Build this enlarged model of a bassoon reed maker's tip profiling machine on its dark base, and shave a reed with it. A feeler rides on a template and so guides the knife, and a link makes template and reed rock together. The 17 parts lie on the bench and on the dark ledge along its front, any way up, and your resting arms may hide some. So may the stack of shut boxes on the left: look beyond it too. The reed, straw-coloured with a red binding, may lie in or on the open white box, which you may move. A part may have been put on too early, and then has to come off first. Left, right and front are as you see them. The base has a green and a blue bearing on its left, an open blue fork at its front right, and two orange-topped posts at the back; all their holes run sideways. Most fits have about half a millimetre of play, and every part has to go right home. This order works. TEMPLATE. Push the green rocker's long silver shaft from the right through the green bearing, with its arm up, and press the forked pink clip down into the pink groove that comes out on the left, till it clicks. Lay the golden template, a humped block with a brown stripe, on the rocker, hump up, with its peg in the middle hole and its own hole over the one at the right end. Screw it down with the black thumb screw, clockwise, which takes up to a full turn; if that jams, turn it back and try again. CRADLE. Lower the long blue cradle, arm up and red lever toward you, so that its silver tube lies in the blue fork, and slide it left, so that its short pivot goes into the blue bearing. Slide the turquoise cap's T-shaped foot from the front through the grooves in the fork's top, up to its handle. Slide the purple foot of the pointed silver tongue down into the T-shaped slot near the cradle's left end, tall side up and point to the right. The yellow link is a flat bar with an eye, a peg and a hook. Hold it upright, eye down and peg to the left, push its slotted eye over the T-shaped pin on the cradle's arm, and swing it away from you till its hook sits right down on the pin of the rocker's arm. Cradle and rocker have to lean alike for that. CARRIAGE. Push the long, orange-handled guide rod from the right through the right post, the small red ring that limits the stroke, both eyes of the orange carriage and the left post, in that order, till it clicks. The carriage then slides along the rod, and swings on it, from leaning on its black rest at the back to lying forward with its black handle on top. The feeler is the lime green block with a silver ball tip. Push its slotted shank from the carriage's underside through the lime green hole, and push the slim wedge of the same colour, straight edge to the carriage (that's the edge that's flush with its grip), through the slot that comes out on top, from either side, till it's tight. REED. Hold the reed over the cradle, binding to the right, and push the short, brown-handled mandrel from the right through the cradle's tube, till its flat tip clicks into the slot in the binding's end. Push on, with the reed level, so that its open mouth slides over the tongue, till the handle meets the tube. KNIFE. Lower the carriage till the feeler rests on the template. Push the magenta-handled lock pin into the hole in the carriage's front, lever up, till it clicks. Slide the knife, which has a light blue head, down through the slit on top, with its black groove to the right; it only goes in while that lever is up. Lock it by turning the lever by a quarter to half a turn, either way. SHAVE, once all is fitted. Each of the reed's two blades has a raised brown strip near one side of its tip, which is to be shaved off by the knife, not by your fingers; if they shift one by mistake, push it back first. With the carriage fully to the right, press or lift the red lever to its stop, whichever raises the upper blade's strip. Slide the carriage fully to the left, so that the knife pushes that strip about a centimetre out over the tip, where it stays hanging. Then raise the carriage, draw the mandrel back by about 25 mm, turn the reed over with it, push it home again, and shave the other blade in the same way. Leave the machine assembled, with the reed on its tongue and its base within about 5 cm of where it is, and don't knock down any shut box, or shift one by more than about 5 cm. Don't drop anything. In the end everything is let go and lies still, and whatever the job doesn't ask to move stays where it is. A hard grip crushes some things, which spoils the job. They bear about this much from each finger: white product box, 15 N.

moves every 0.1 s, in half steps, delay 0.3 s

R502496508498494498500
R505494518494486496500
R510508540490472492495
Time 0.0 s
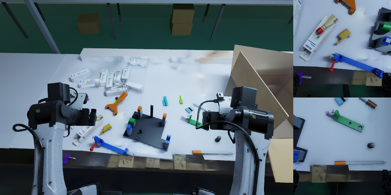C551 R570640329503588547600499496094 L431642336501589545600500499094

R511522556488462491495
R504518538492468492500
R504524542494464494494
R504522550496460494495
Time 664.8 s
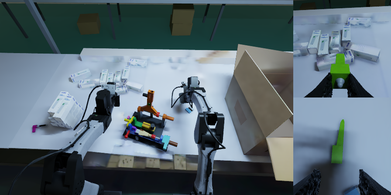C551 R562702406497587550599497511045 L453657387499533595600507498019

L560504453512512495490
L548502462510510496490
L544500460512510493490
L544498456512510493490
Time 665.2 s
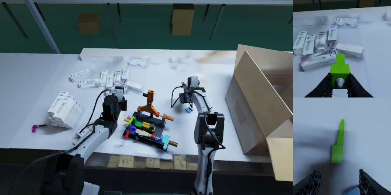C551 R562702406497587550599497511045 L465660383507530595599506491019

L555506445512512493490
L544500456510510494490
L538500454512510493490
L538498448512510491490
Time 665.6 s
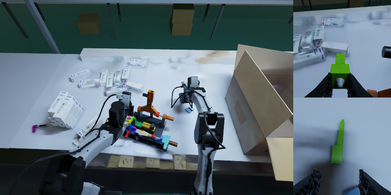C551 R562702406497587550599497511045 L475663378516528595598504483019

L547506438512514491490
L536498450510512492490
L526496457510508492490
L522494459510508492490
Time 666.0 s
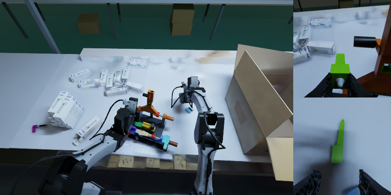C551 R562702406497587550599497511045 L484665371524525594597503475019

L522498455510508492490
L522500455508508494490
L508496468508504494490
L505494480508502494490
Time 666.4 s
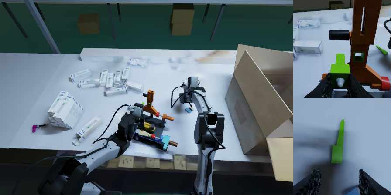C551 R562702406497587550599497511045 L492667365531523592595501468019

L504496490506502494490
L504500494506502496490
L502508498
L502514502
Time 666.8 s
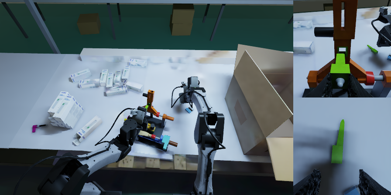C551 R562702406497587550599497511045 L496667361536520591593500464019

L500516502
L500512500
L500506500
hold
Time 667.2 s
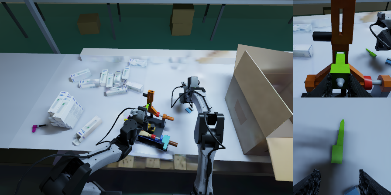C551 R562702406497587550599497511045 L497667362536518592593499463019

L500504502
hold
L500502504
hold
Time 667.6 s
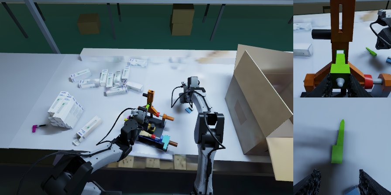C551 R562702406497587550599497511045 L497668362536518591593499463019

L500498504
L500496506
L500494504
L500496504
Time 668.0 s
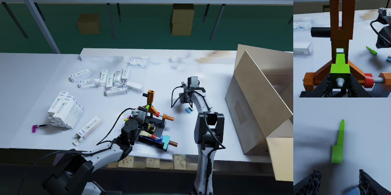C551 R562702406497587550599497511045 L497669362536519591593499463019

L500496502
L500496502
L502496500
hold
